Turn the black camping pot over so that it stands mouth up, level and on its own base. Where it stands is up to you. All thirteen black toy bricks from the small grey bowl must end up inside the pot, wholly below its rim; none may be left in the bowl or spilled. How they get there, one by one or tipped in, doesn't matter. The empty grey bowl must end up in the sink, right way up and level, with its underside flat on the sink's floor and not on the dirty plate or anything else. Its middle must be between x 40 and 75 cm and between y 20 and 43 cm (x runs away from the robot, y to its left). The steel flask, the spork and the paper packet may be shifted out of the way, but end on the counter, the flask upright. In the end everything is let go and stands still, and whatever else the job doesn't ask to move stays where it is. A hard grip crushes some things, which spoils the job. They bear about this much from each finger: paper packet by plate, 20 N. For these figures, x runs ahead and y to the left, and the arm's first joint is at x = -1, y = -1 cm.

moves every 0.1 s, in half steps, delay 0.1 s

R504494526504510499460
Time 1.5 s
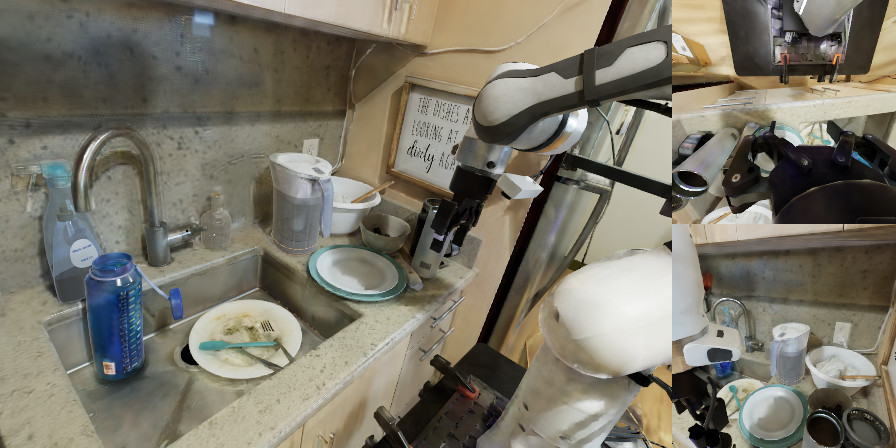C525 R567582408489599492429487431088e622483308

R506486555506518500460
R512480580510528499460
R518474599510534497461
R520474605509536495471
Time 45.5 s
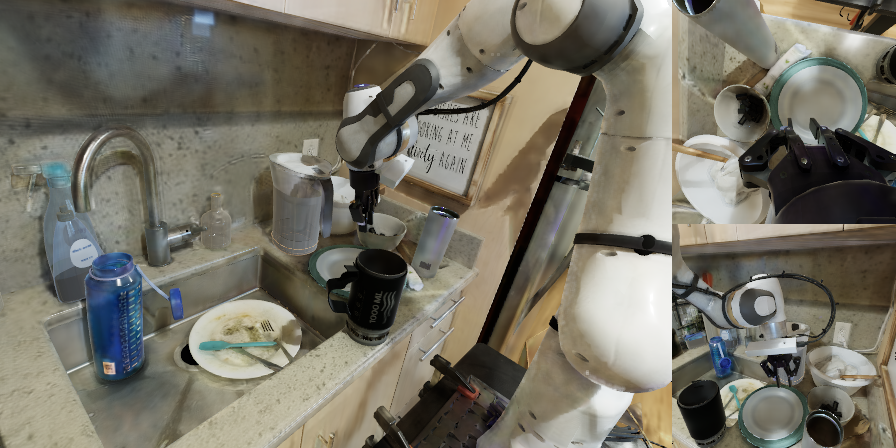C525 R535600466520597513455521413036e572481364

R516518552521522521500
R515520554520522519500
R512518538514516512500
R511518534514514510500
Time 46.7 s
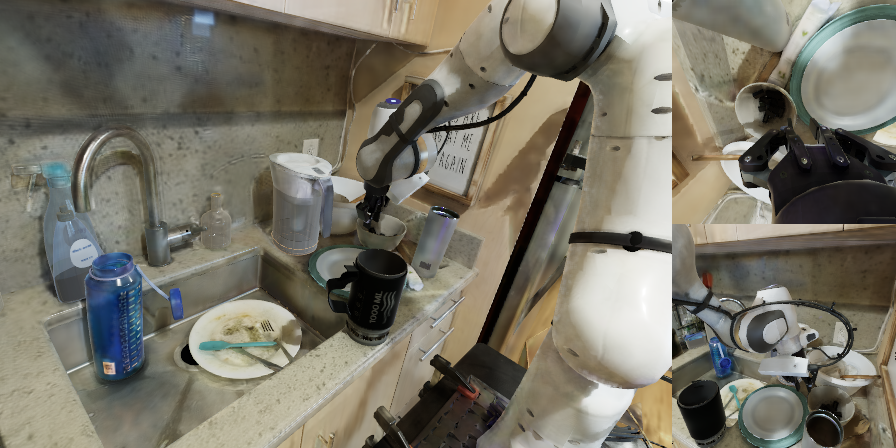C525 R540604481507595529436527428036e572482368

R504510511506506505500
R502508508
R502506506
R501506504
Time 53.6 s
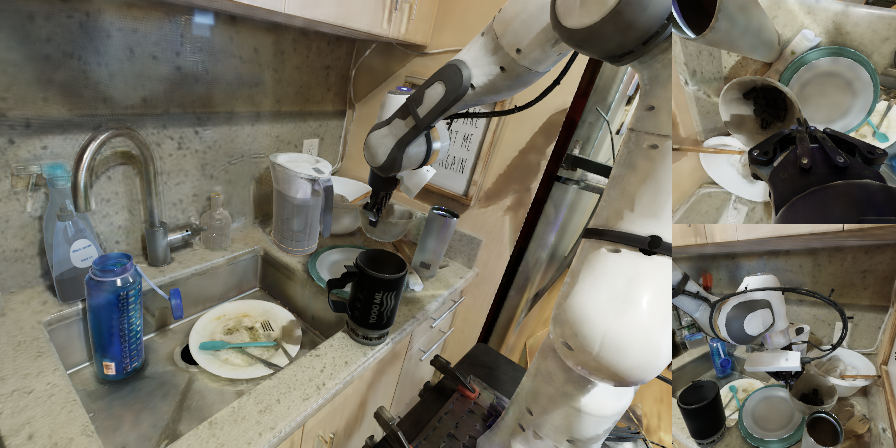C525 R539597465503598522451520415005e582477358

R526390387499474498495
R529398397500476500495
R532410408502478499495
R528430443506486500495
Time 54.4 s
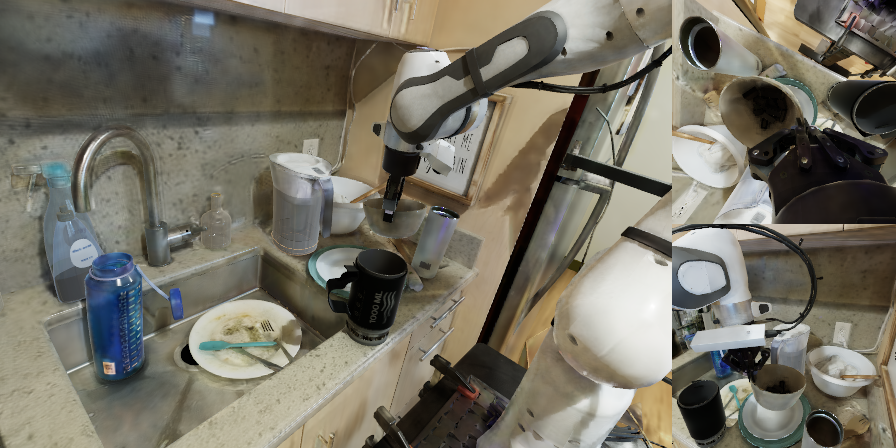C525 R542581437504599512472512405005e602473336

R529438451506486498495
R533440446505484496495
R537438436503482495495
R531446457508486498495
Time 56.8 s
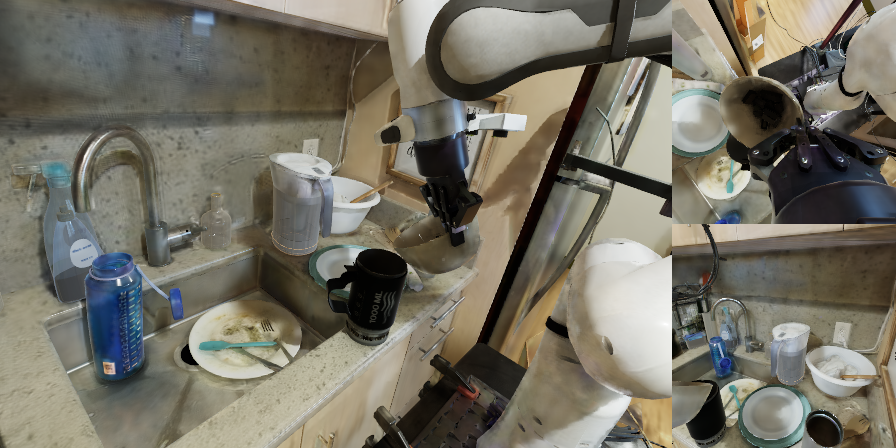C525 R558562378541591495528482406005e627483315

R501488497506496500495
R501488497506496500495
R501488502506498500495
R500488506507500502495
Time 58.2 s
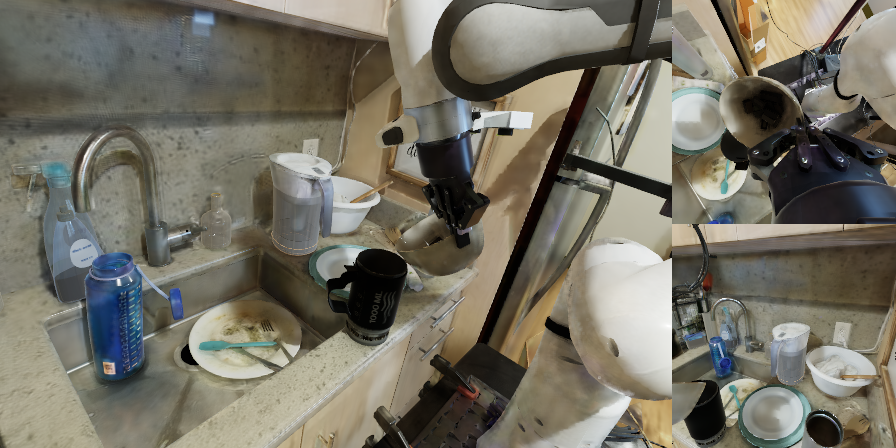C525 R559560376542591498531484406005e630484314

R499502504
hold
hold
hold
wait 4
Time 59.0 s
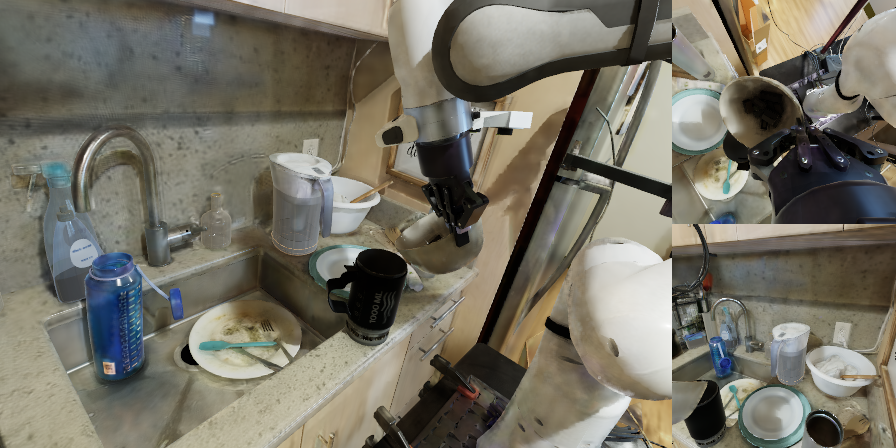C525 R559560376543590499531484406005e630484315

hold
hold
hold
hold
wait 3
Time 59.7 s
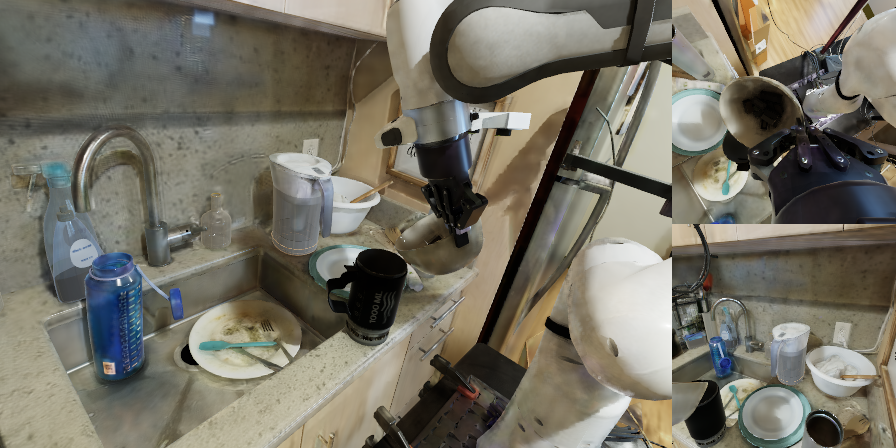C525 R559561376543590499531484406005e629484315

hold
hold
hold
hold
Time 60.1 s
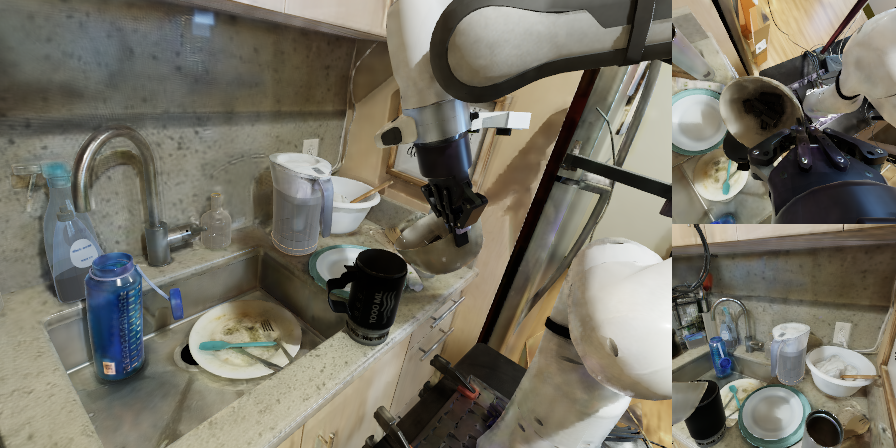C525 R559560376543590499531484406005e628483315

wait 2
R494502502497500490495
R487502506495502478495
R478502509491502463495
R470500511488504449495
R462492514484504442495
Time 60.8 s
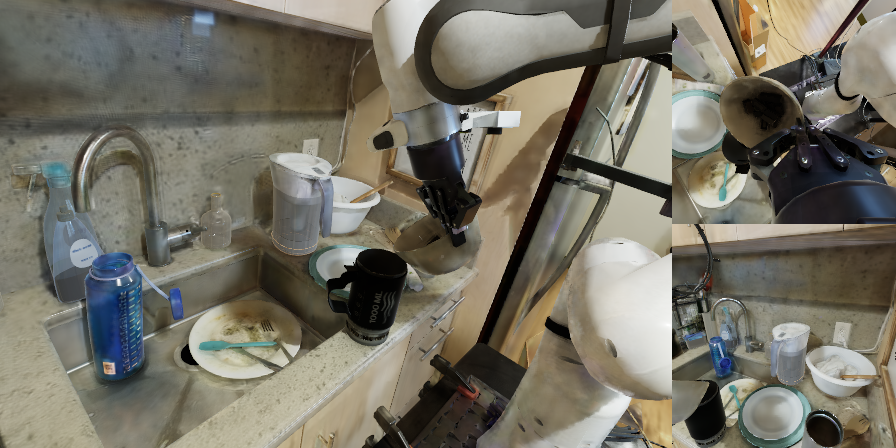C525 R557561377549587498530481407005e623481318

R455486518480504437495
R450482520480504437495
R448478520480504435495
R453480517483504445495
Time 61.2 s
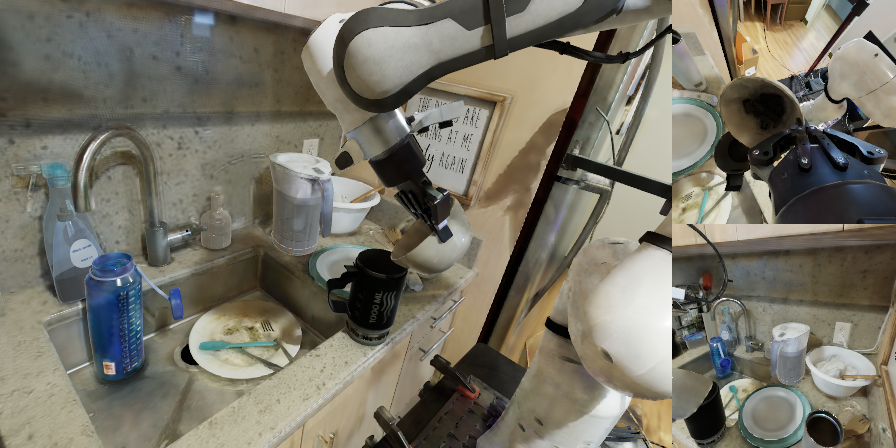C525 R552560379570571492524466409005e602473330

R458482513485504452495
R465484509489504457495
R473480506490504461495
R474480504491504463495
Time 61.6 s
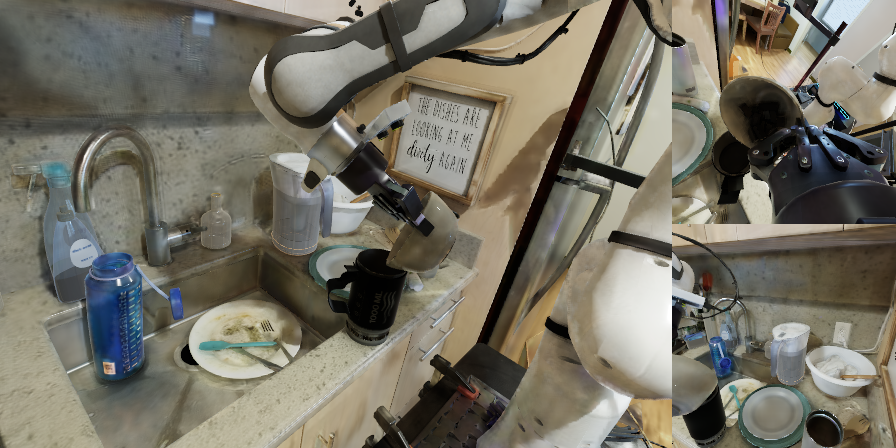C525 R546560382583554487515455412005e582473341

R474482504491504463495
R474484504493502463495
R473486502493502463495
R471486503493502463495
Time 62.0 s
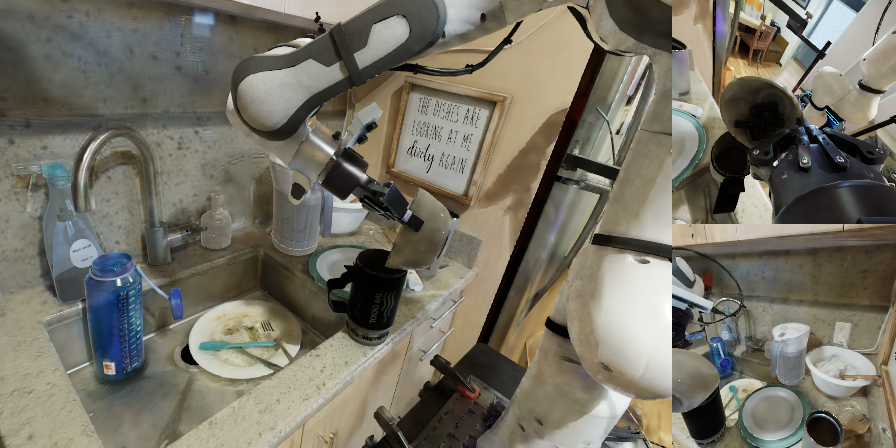C525 R542559383590541484508449414005e570477347

R471486501493502463495
R469484501493502463495
R469484501493500463495
R469484501492500461495
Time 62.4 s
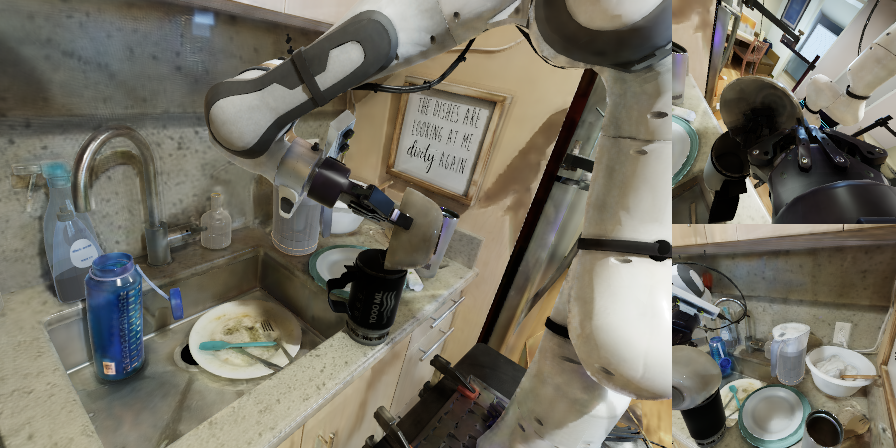C525 R539559385594528482500445417005e560482353

R467484502492500461495
R466484500490500461495
R465486500490500461495
R465486500490498461495
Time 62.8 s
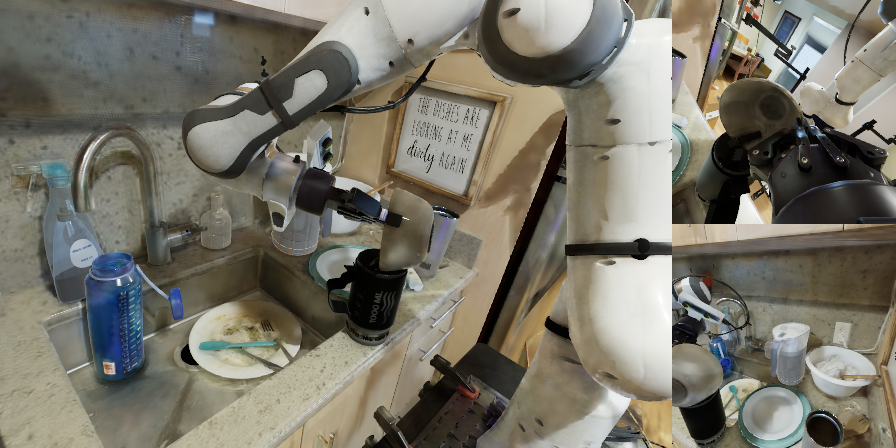C525 R535559386597513481492442419005e551488358

R463486503489498459495
R463488503488498460495
R465488500488498462495
R466488500489500466495
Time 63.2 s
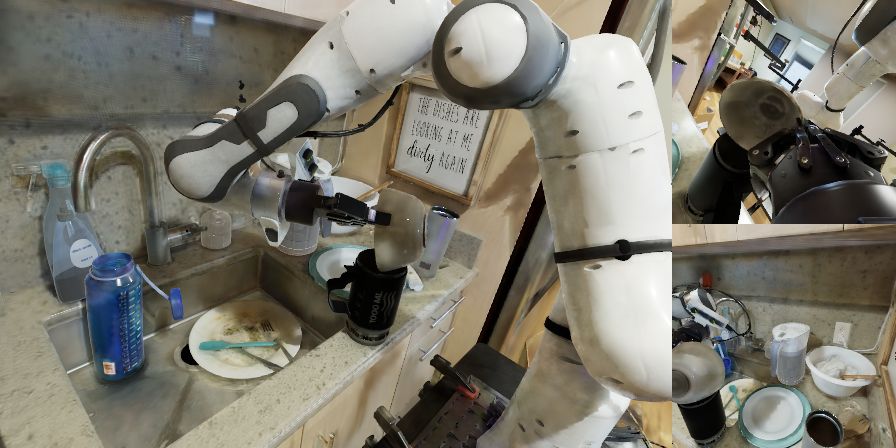C525 R531560387598498481483440421005e542496362

R474486498492500473495
R476486497492500475495
R478486496493498477495
R476486497492498475495
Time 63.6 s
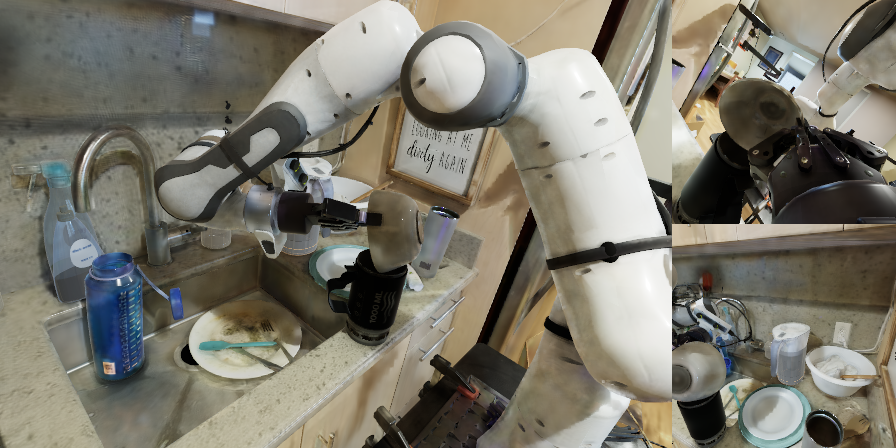C525 R528560388597487481477440424005e536503365

R476488497492498475495
R479488494495498478495
R485486492497498482495
R489486491498500486495
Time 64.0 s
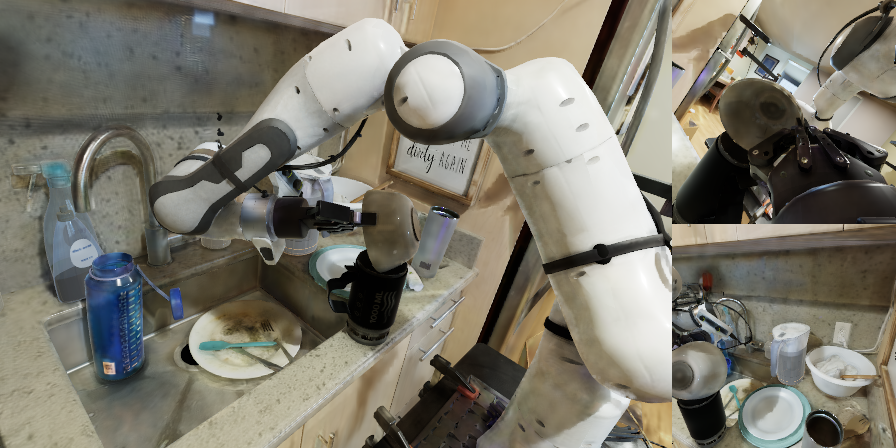C525 R526561389596480482473439425005e534507366

R491484492497500490495
R493484492497500490495
R495484491498498492495
R495484491500498492495
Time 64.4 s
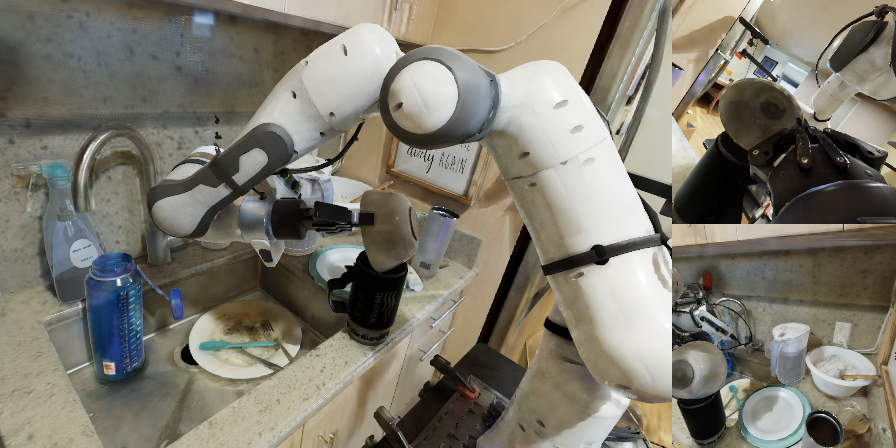C525 R525561389596478482472439426005e533508366

R496488493500498494495
R499492496
hold
hold
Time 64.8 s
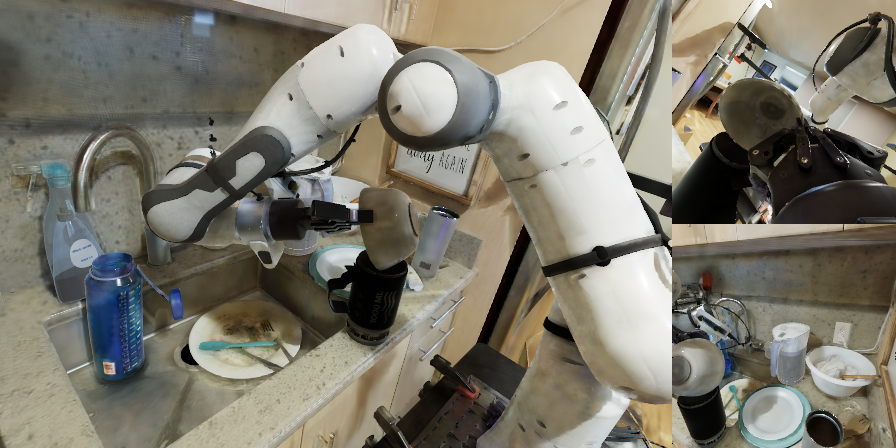C525 R524559388595475483471440426005e532509365

hold
hold
hold
hold
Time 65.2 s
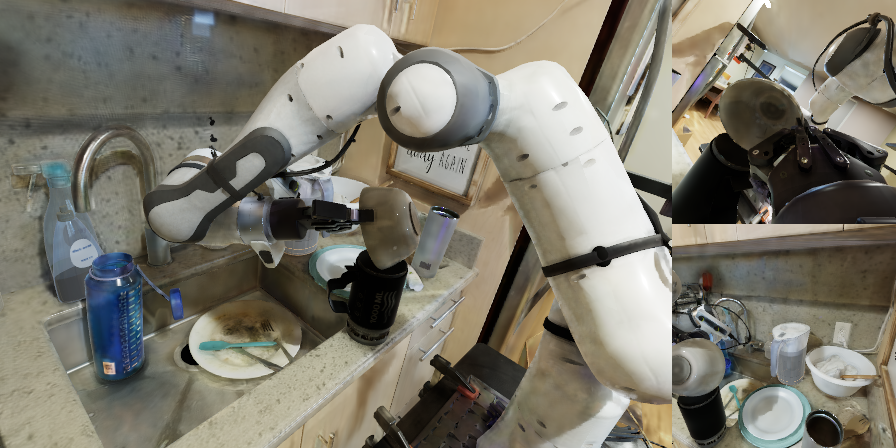C525 R525559388595474482470440425005e532509365

hold
R497472499
R497444497499500503495
R476426491497496518495
R457420482494490535495
R442436474494486548495
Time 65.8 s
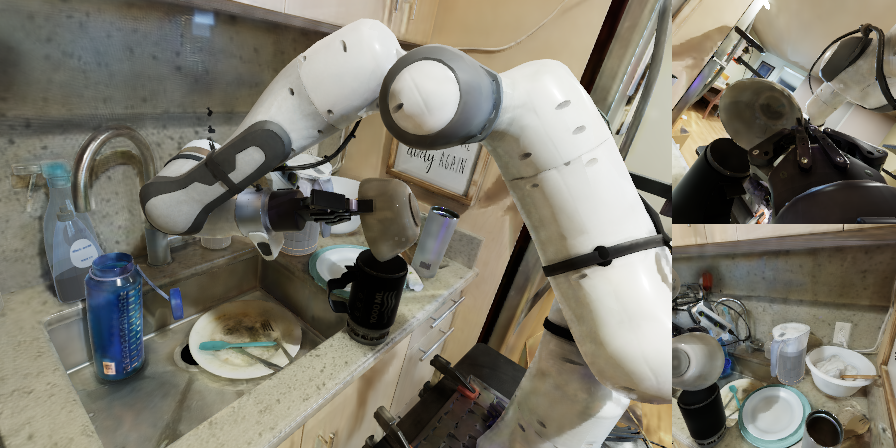C525 R523553388595475483471439426005e532507364

R432454471492484555495
R430478469492482557495
R427502472491482557495
R425520475491484557495
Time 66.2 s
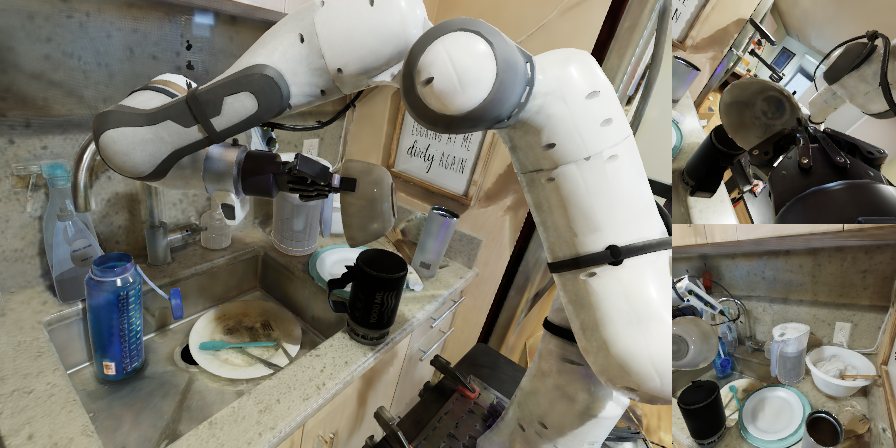C525 R513546384600499491492432427005e534502359

R425530473491486557495
R425540473489488558495
R426544471489488558495
R432554471489488558495
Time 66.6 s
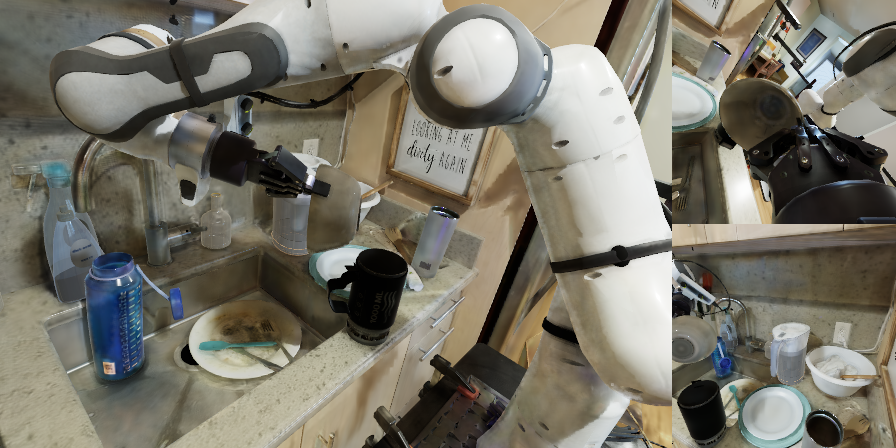C525 R502549381597524499516430431005e535501356

R437562471489486558495
R445572471489486558495
R453580471489486558495
R463586469488488556495
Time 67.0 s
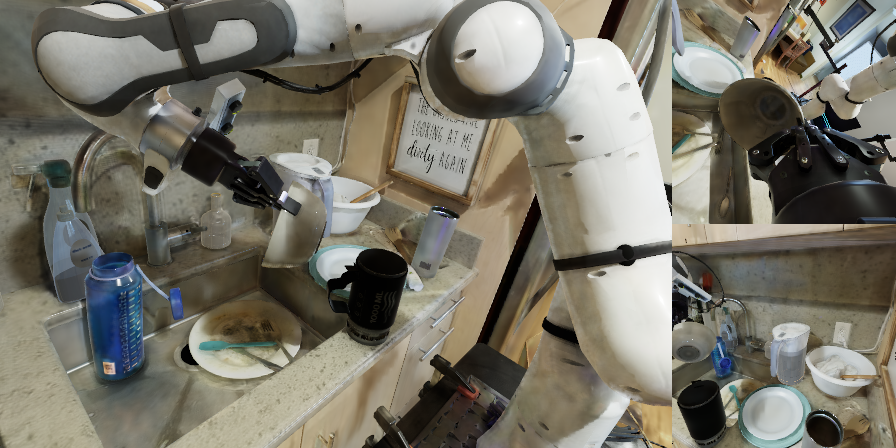C525 R491559379587549504540434436005e538497354

R470590472487488554495
R486568475490492543495
R488568474490492541495
R483574474490492543495
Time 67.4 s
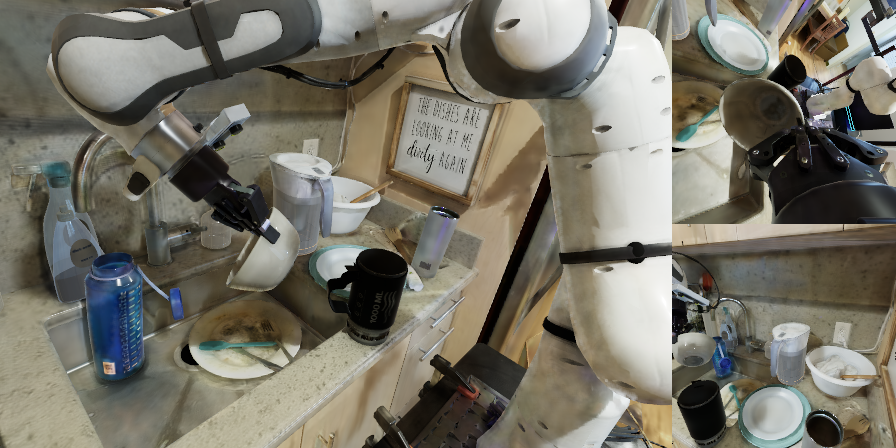C525 R485571377574567508558442442005e543492353

R482568474490494541495
R481572472490494543495
R477576472490494543495
R478570471490494543495
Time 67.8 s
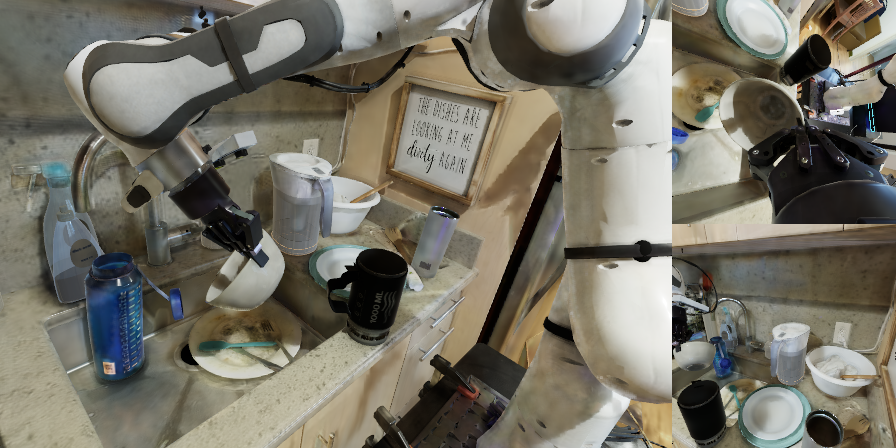C525 R480583376561579508570451448005e548488352

R477572472490494543495
R475574472491492545495
R475568474490494543495
R475570474490494543495
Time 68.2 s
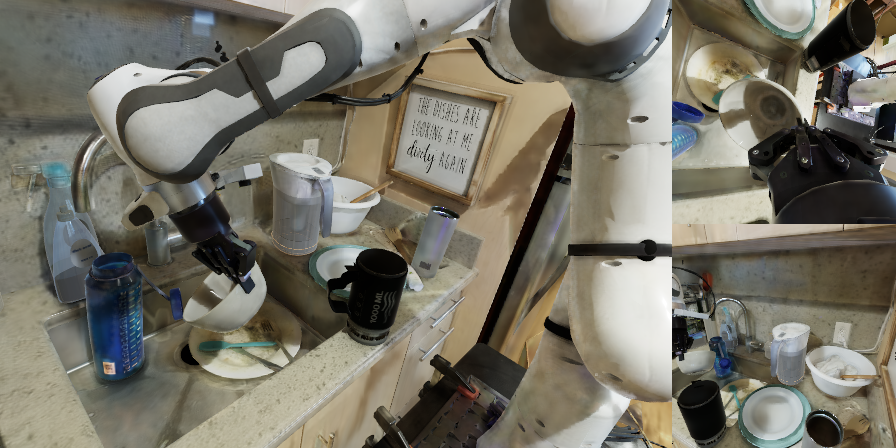C525 R475595375546588509580463454005e552485352

R473572473490494543495
R471572473490494543495
R471574473490496543495
R470574476488496543495
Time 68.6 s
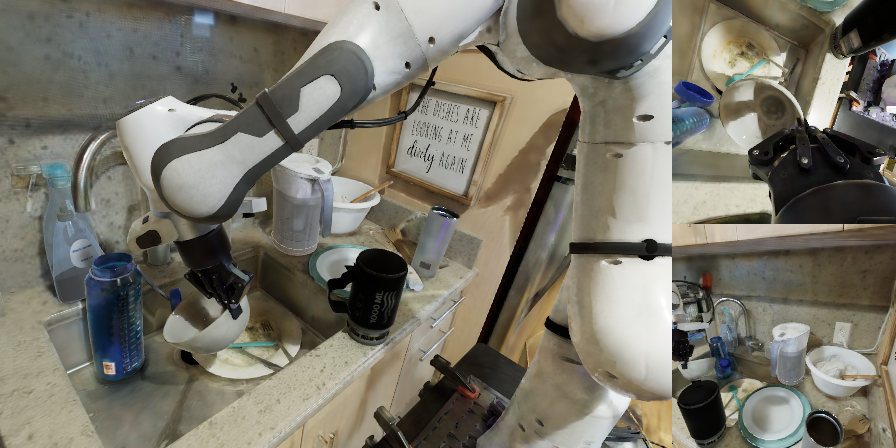C525 R470610373528596508589477460005e553485352

R468576477488496543495
R475550480490498535495
R473554481491498532495
R465560482490498535495
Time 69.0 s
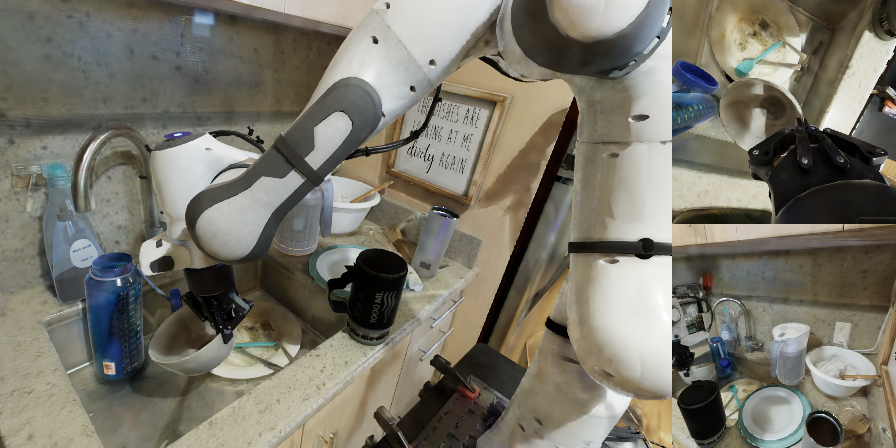C525 R467620371515599506593488464005e553485353

R459572481489498539495
R466556485491500532495
R467562489493498531495
R462564493494498535495
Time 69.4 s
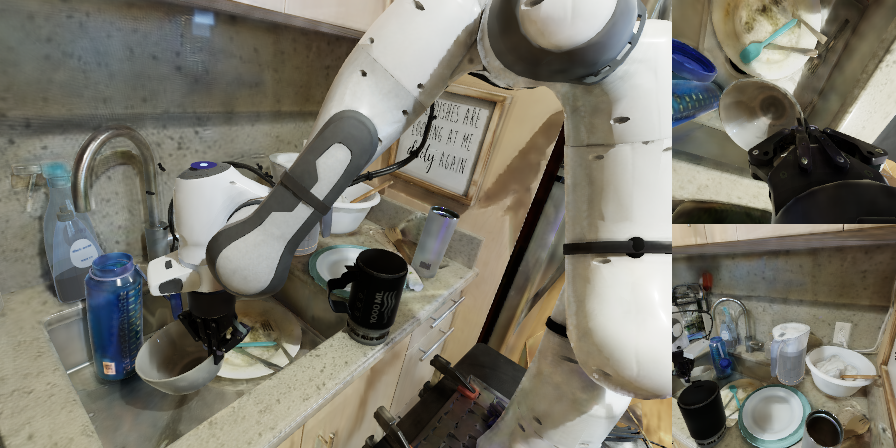C525 R464631369503600502595498468005e550488356

R456572493493496540495
R465552496495498533495
R467556495494498533495
R463550497494498533495
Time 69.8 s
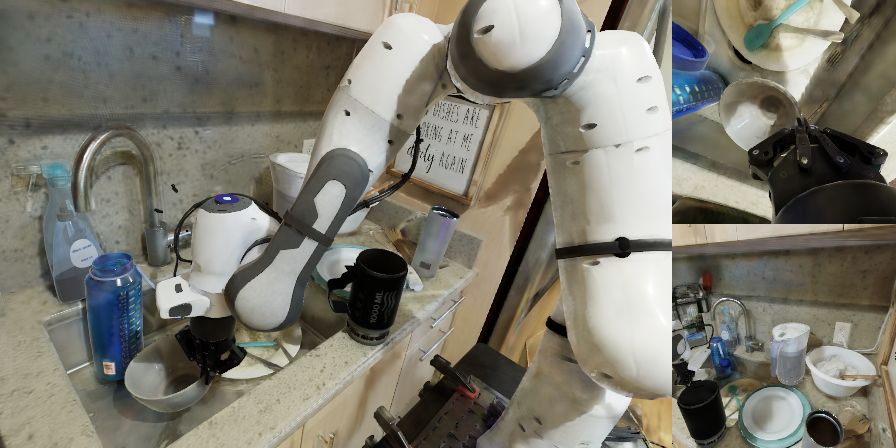C525 R460643367489599499595510471005e543495361

R463546495494498533495
R467538495494498529495
R474530498496502522495
R477520501497504518496
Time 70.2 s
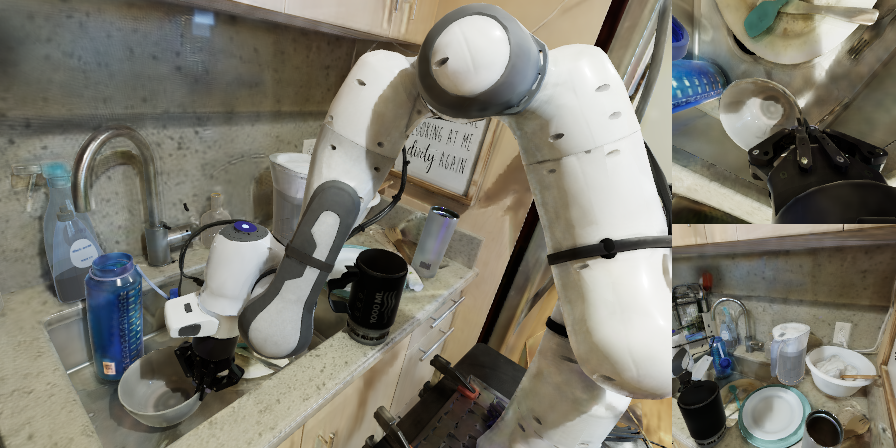C525 R458652366480598496595518473005e539500365

R476512503500504515495
R474506504500504515495
R473502502500504515495
R473500500500504513495
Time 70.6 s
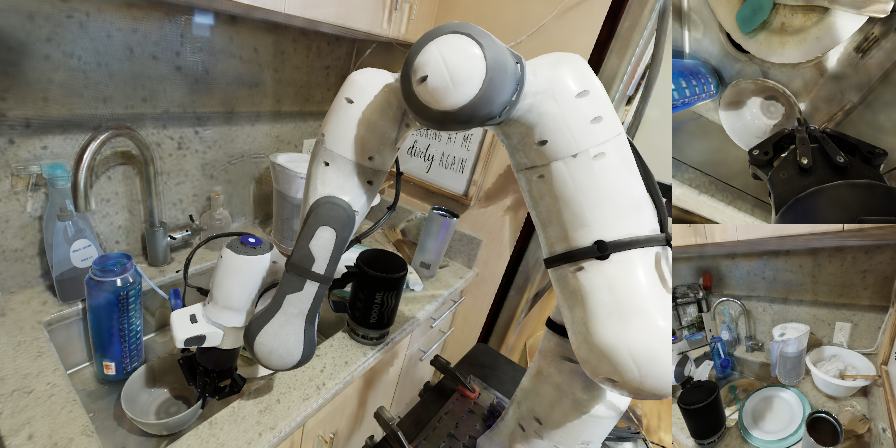C525 R458657367479598495594519474005e536504366

R475500501500504513495
R477504501501504510495
R479506500499504511495
R483506499499504511495
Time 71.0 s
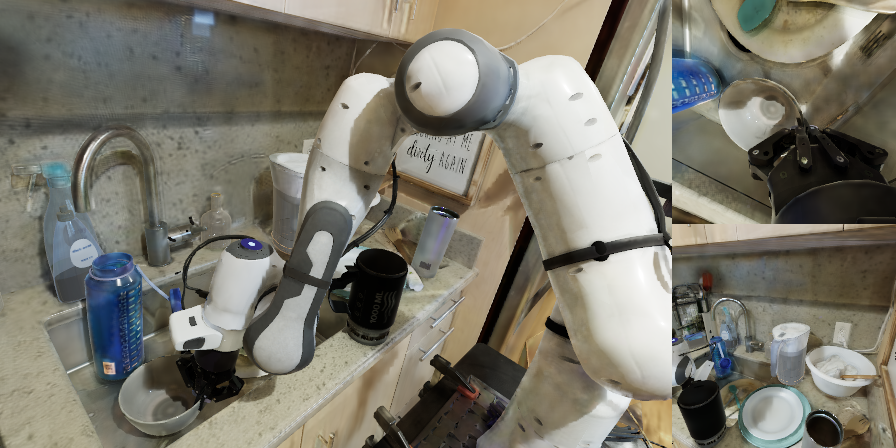C525 R457658367477597496594521474005e535505366

R485504498499506509495
R487502498499506509495
R489502497499504509495
R489502497498506507495
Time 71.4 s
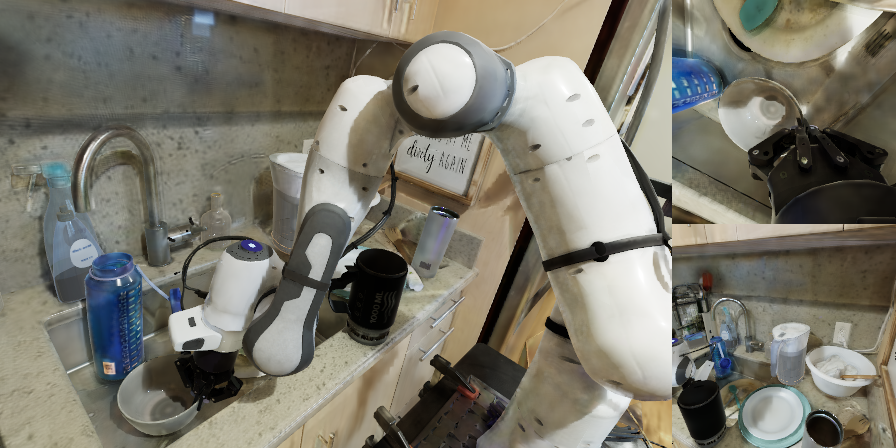C525 R456658367476597496594522474005e535506366

R491502499500504506495
R493500498499504504495
R495498497
R497496499
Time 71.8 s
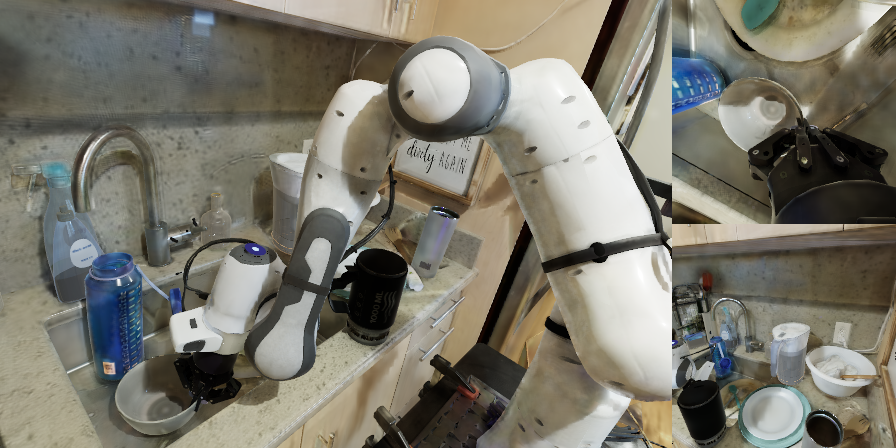C525 R455659367474596496593524473005e534507366

R499496498
hold
hold
hold
